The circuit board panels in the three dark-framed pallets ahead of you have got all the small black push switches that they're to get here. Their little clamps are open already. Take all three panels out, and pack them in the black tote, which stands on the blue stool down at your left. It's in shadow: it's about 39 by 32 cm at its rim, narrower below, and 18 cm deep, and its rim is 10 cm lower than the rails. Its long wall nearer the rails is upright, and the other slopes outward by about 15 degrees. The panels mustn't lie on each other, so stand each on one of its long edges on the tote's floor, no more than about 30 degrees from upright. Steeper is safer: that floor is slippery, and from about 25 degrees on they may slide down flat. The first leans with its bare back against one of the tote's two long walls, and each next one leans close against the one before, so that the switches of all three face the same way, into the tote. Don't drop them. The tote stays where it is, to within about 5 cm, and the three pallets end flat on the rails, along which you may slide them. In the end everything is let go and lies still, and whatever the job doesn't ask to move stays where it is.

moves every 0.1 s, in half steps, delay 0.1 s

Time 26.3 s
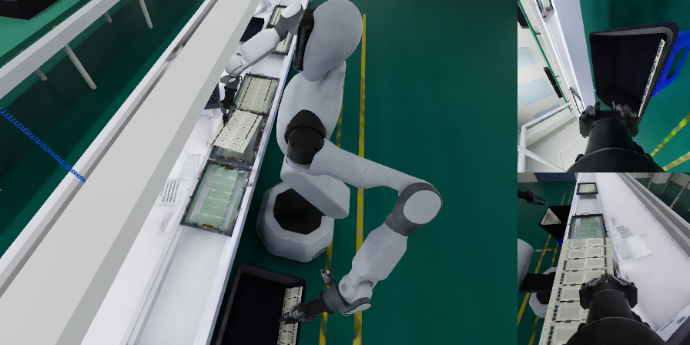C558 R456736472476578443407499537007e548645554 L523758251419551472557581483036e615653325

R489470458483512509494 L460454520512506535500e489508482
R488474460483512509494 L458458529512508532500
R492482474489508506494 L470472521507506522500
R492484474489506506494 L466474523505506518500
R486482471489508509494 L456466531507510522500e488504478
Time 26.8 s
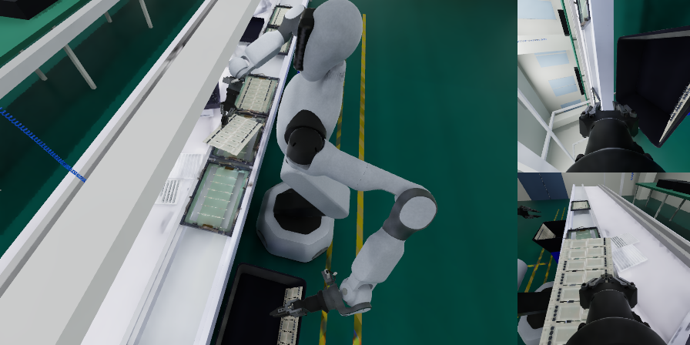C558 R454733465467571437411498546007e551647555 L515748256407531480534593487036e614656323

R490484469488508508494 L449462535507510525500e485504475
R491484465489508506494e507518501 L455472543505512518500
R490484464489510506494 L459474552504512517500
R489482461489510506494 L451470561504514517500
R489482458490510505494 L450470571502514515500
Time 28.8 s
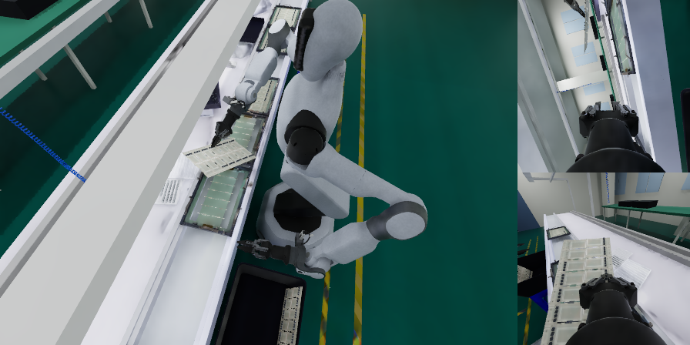C558 R445729428443558442432506573007e530660548 L482729316402497520492597478037e610661317

R489484455499506499494 L472482582497512506500
R489484455497508500494e461528478 L473482581497512506500
R489486455497508497494e462530476 L474482582497512506500
R491486454497506497494 L474482582496512507500
R485482457499506499494 L474480582496512507500e486512485
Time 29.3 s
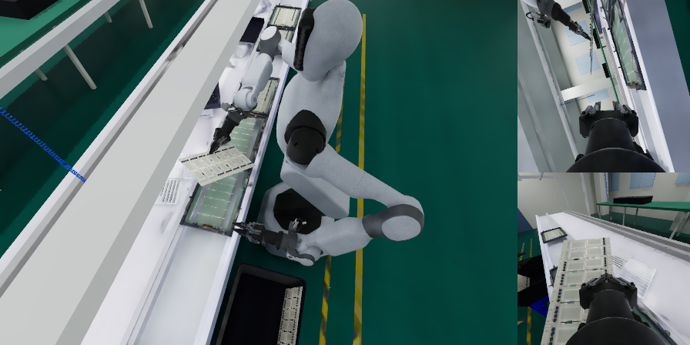C558 R443729418441560446437508577007e519665542 L476728334405495530487596474037e608664316

R485486460499508499494 L476480581497512506500e484512482
R485486460499508499494 L477482582496514504500
R487486461497506497494 L478482575496512504500
R486486474 L484482553499508504500
R486486479500504500494e482514481 L487484545500506503500
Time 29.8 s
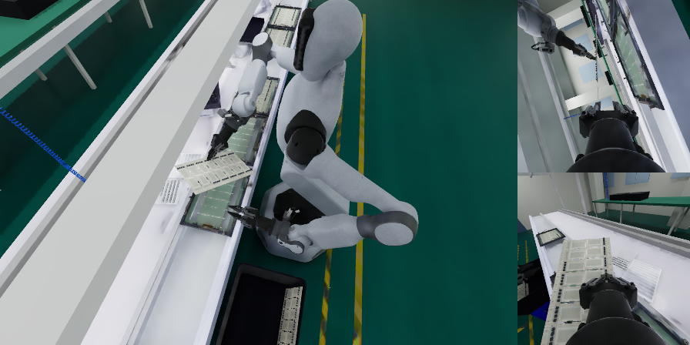C558 R441728409441562449441510580007e509669535 L472726350408495538483594471037e605667313

R488488481500506500494e481516480 L488488543499506501500
R492486476497504500494 L488484543499506504500
R491488483 L491486537499506504500
R489488488497504500494 L492486530
R491488489 L493486526
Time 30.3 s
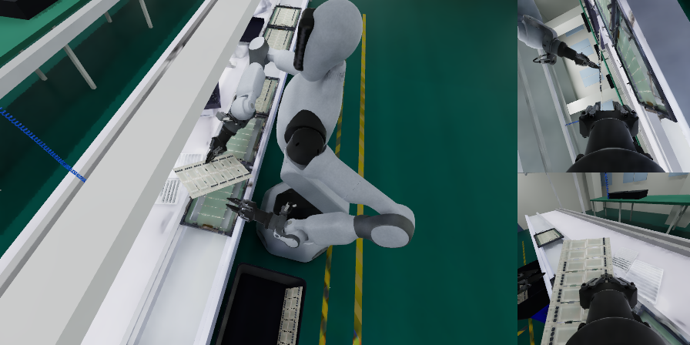C558 R440728406441564451443510582007e505671531 L470726357409495541481593469037e604669312

R490488491 L494486524
R490488491499504501494 L494488522500504503500
R491488492 L494488522
R494488489 L494488522
R493488493497502500494 L495488517
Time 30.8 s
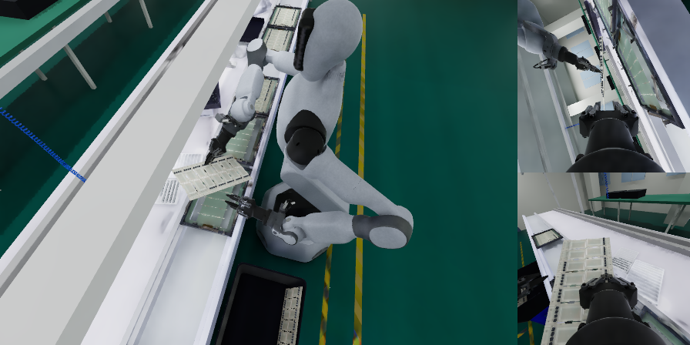C558 R440728404440564452445510583007e503671529 L469725360410495543481593469037e604670312

R491488495 L496488513
R491488498 L498488509
R493488499 L498488509
R493488499 L498490509
R493488499 L498490509
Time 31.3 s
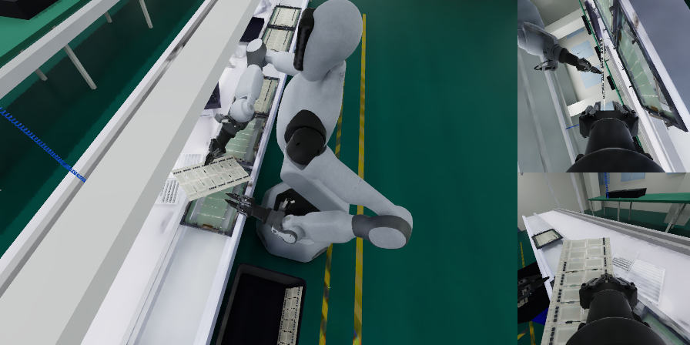C558 R440728404440564452445511583007e503672529 L469725361410495543480593469037e603671312

R496490499 L499492504
R497494500 L499496501
R499496499
hold
hold
L490498518503502503484
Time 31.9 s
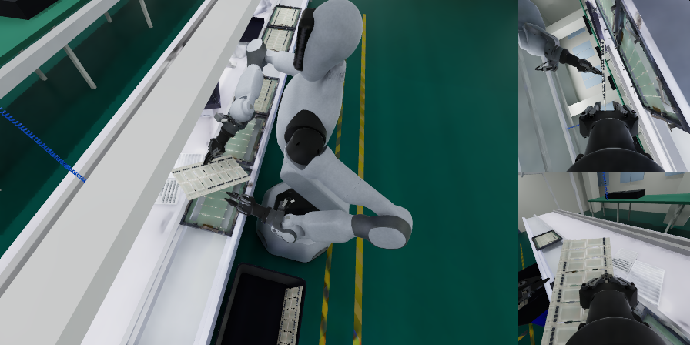C558 R439727404440564452445511583007e503672529 L468724362410494543480593470037e603672312

L482498529506502505484
L480498534506502505488
L484504523503502503500
L491508513
L492510509500500500500
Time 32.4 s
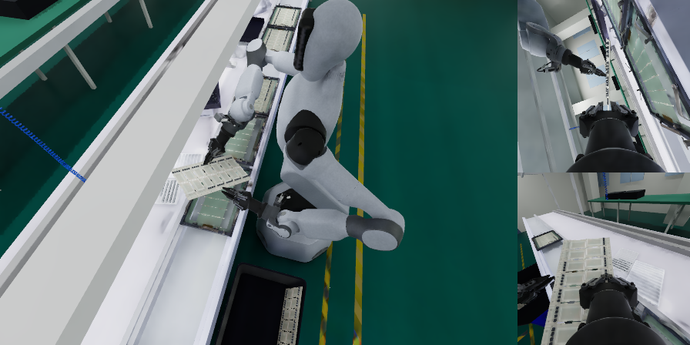C558 R439727403440564452445511583007e503671529 L464722369411489544475593474022e601679312

L492512509
L492512509
L493512507
L495510506501500499500
L493508507
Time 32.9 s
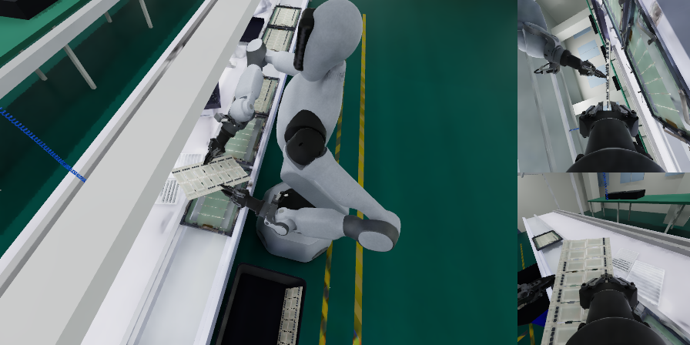C558 R439727403440564452445511583007e503671529 L462722371411488544475593475022e600682312

L496510504
L499510501500500500478
L501510499499500499478
L503510497499500499487
R497502503 L503506497
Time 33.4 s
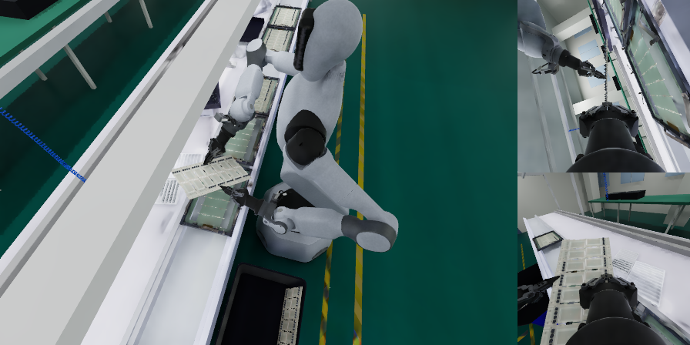C558 R439726403440563451445511583007e503671529 L461723372411488544475593475002e599683313

R497502503 L501506499
R497502503 L501506499
R497502503 L501506499
R497502503 L501504499
R497502503
R497502503
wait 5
R497500503500500500517
R499500501500500500517
R499500501500502500515
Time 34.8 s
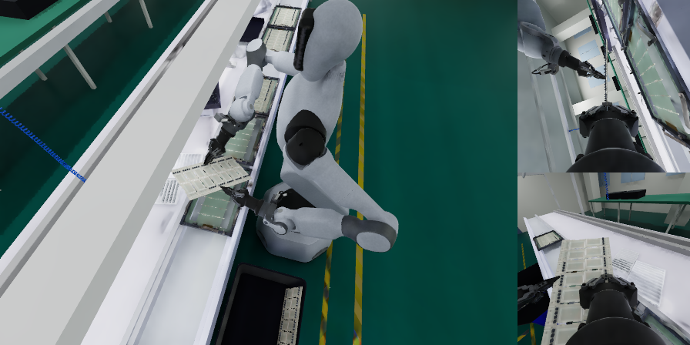C558 R439727404440564452445511583019e503671529 L462724372411489544475593474002e599683313

R504498496 L499496501
R505498494 L499496501
R507498495 L499496501
R507498495 L499496501
R511480502
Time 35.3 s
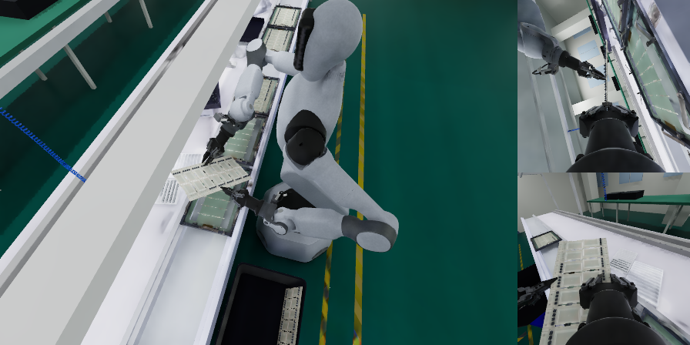C558 R439726404439564452446511583024e505670531 L462724372411489544475593474002e599682313

R513460509
R512470538503492500500 L503498476503496500499
R513494560507486498500 L506498452506492500499
R508510572508486497500 L508506443504492498499
R510510566507486498500 L511512434504490496499
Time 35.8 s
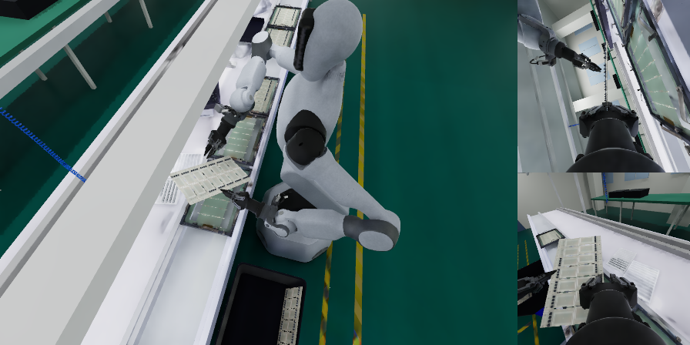C558 R441722413444566449440510579024e512665537 L463723366410487541476594477002e601681313

R509514570508488497500 L513510426506488497499
R511514569507488495500e553454537 L513510423506488497499
R509512570507488495500e551450533 L513510423506488497499
R507514576508488497500 L514510421506488497499
R508514572508488497500 L515510424504490496499
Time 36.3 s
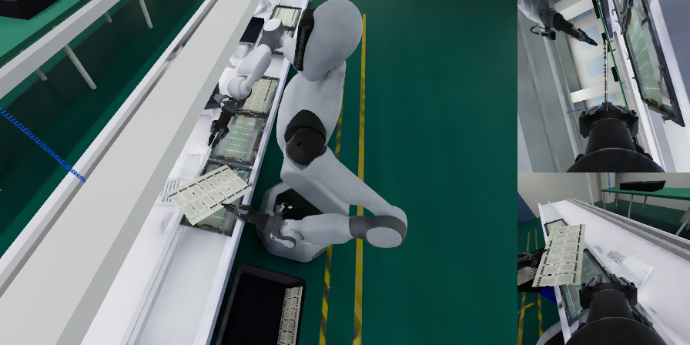C558 R444725430453570446430508571024e525656547 L466723348406486532479596481002e604676314

R509514573508488497500 L515510424504490496499e506476497
R509512573508488497500e546460517 L517510421506488497499
R509514573507490495500e539458514 L516512426504488496499
R508512575508490497500 L517510424505488494499
R508514577508490497500 L519508423507488495499
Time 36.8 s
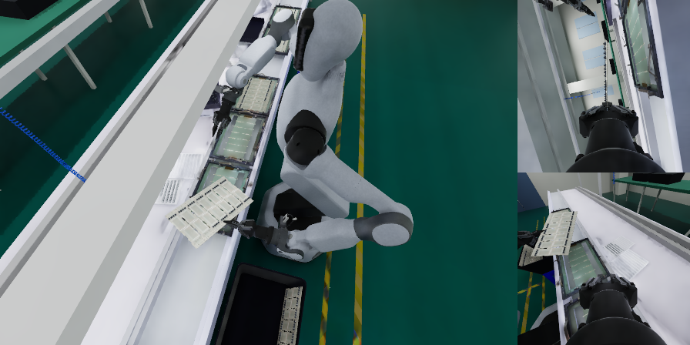C558 R448727446461574445422506563024e537649551 L469725330403487522483598485002e606671315

R508512572507490495500 L519510423504488496499
R509514573508492494500 L519510423504488496499
R511514574510492495500e529474504 L522508422504488496499
R511512572508492497500e526474504 L522510425504488496499
R511512572508490497500 L523510424504488496499
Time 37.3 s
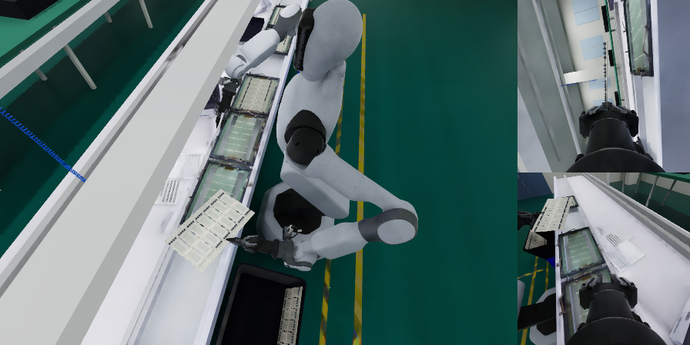C558 R451730463469579447417505555024e545645553 L473726313401489512488599489002e607668315

R512512573508490497500 L524510422504488496499
R511512572508492497500 L524510422504488496499
R514512572507494495500 L526510424504488496499
R514510572507492495500 L527510422503488494499
R512510573508492497500 L527510425503488494499
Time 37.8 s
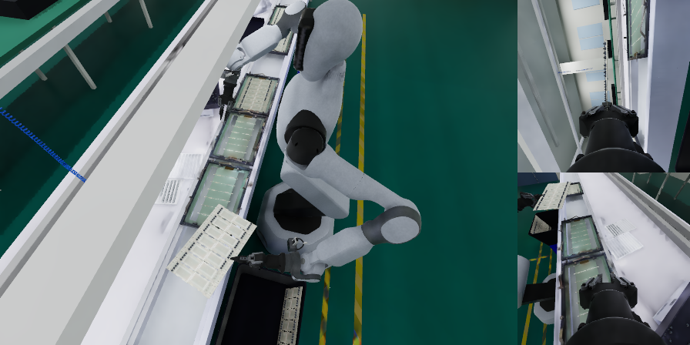C558 R455732480477583449412504547024e551642554 L479727295400492503491599493002e608665316

R512510573508494497500 L530510425503486494499
R515512573508494497500 L533510425504486493499
R515512570508494497500 L533512427502488491499e500480494
R516512569508494497500 L536512430501488493499
R518512570510494495500 L539514430501488493499
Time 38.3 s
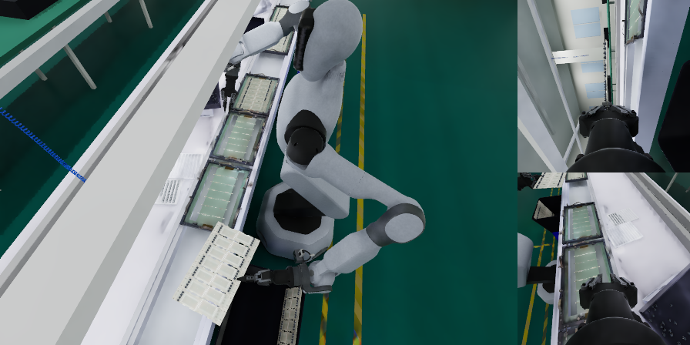C558 R459735497482587454409503541024e555642554 L486730279400497492497600496002e609662316

R518510570510496495500 L540512431502488491499
R516510569510496498500 L549514434501488490499
R519510571510496498500 L553516438499490489499
R520510567508496497500 L555518439497490489499
R519510568508496497500 L558518445495490485499
